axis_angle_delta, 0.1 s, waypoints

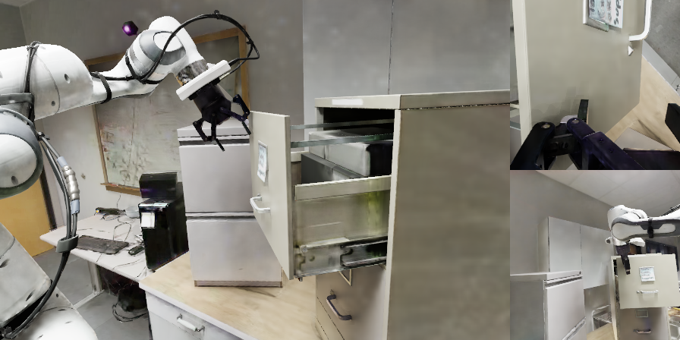R 461 -88 668, 20 -46 -87, -59 65 -48, 77. Camera -166 -561 772, 81 54 -23, 55 -84 -5

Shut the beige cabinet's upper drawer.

position: 4.7 -5.2 -0.2; rotation: -0.78 -0.44 0.45 3.2; gripper: 7.7
